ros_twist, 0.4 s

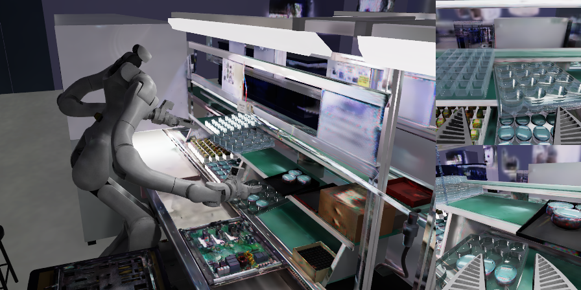R 415 -344 183, 78 55 -30, 58 -82 -2, 67. L 345 262 304, 94 1 -34, 1 -100 0, 119. Camera -308 -1707 937, 36 87 -34, 93 -38 0

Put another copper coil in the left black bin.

right_twist: {linear: {x: 0.103, y: 0.106, z: -0.209}, angular: {x: -0.01, y: 0.01, z: 0.23}}
right_gripper: {position: 0.068}
left_twist: {linear: {x: 0.000, y: 0.000, z: 0.000}, angular: {x: 0.00, y: 0.00, z: 0.00}}
left_gripper: {position: 0.119}
